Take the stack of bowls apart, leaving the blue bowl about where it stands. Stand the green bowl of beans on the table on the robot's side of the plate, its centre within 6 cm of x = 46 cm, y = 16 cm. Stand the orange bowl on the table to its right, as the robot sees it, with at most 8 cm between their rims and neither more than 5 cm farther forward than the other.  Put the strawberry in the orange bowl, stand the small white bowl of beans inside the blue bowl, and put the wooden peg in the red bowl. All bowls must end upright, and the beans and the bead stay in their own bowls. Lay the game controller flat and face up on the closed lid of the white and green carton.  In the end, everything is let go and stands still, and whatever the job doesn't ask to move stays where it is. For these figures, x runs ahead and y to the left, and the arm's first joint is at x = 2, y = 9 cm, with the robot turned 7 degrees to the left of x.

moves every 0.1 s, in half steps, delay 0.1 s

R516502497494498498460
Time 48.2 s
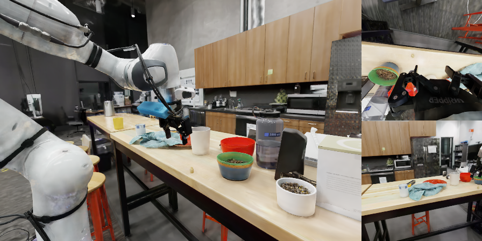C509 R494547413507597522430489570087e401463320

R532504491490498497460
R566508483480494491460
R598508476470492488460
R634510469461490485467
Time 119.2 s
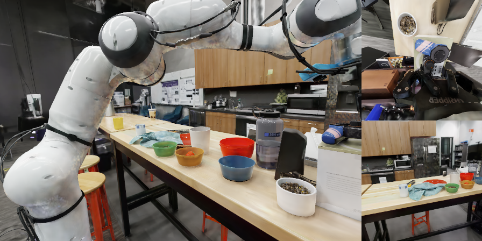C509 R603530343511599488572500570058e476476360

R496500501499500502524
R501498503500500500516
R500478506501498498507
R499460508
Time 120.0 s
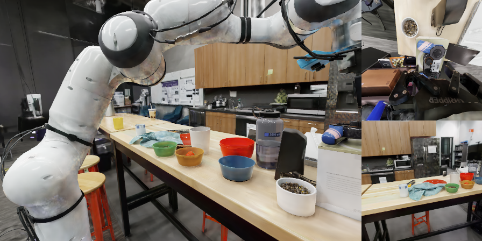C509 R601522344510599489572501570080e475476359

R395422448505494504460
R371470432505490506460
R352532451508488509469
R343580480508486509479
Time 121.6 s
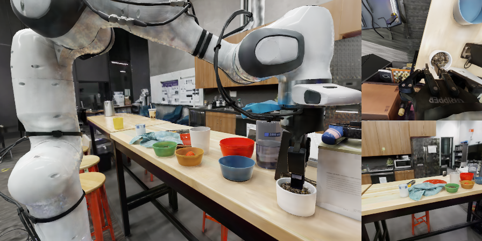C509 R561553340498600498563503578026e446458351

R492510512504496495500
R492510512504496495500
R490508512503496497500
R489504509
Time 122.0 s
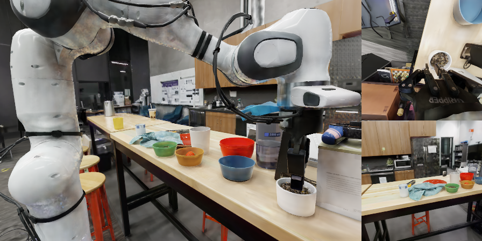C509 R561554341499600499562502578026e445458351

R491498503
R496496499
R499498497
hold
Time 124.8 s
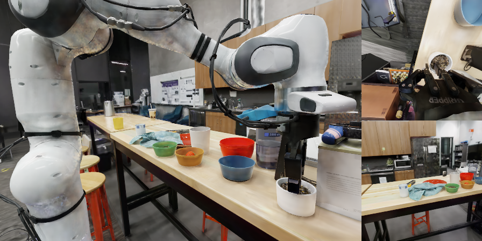C509 R561556341499600499562501578026e445458351

R497524497
R494512498
R494506498
R494504498503498497474
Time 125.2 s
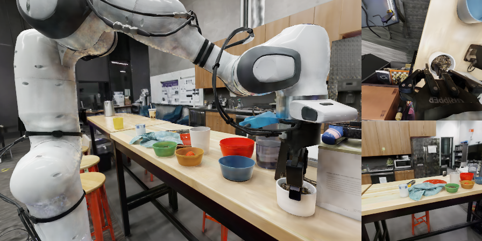C509 R561560341499600499562502578026e447459352

R494502500503498497474
R492502499503498497477
R491500501503498499488
R491500501501500498493
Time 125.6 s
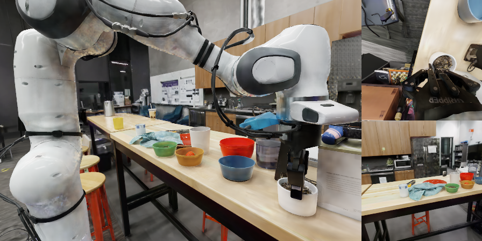C509 R562560341500600500562500579007e447459352

R493500502500500500493
R493482502500500500493
R496464501
R497432501
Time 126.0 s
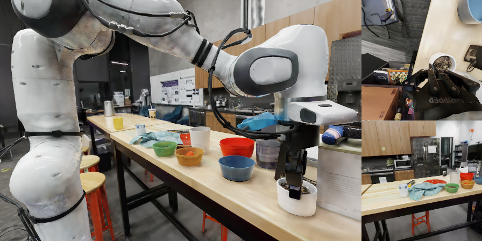C509 R561560341501600500562499579006e445458351

R497402501
R500394500
R503396499
R503426497
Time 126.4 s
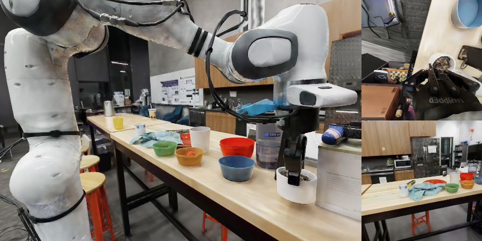C509 R560549341501600502561497579006e442457349

R505454497494502505494
R505474497492502504494
R507482498492502504494
R507484498492502504494
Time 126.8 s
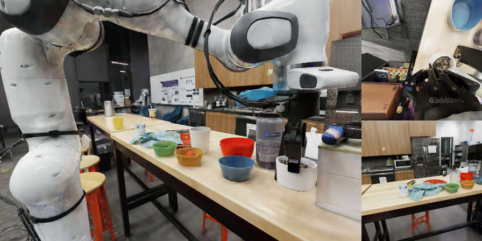C509 R560545341502600503561497579006e440457349

R507484498492502504494
R509486499495502503494
R508490501
R508496501
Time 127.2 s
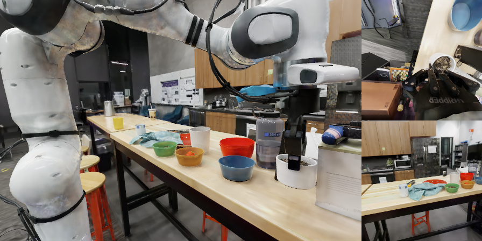C509 R560543341501600501561499579006e440457349

R504502499
hold
hold
hold
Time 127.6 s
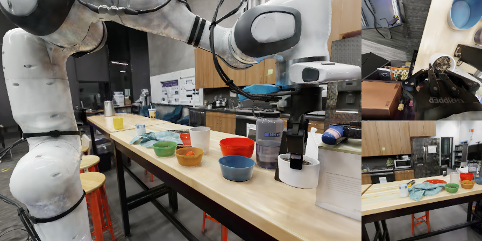C509 R561543341500600500561500579006e442457350

hold
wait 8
R491492516
R482486530
R465474564
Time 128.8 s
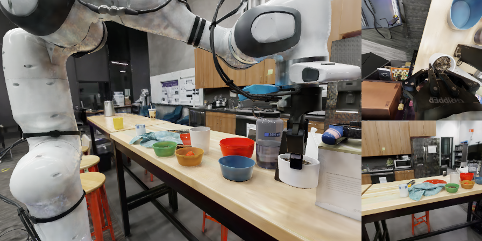C509 R561543342500600500561500579006e441457349

R448468591
R432464615
R422464626
R417472629
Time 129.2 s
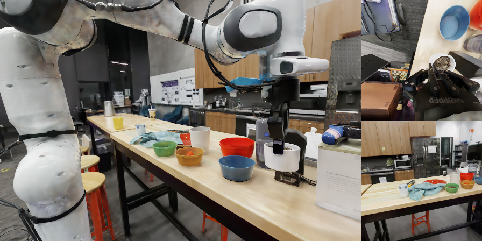C509 R555537357500600500561500579006e435456348

R414480626
R419510617
R423536610
R439574581
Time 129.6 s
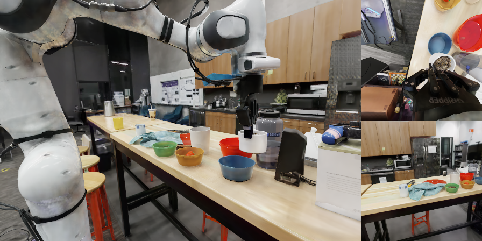C509 R545534375500600501561500579006e429455347

R458602560
R475616532
R485618514
R494600506
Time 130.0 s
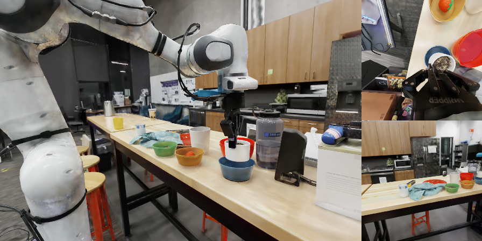C509 R538546384499600500561500579006e427455347

R499582504
R504552501
R506530502
R506516502
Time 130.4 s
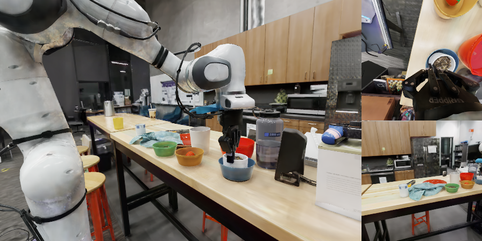C509 R537557385499600500561501579006e429455348

R506510502
R506510502
R504510499
R503508499
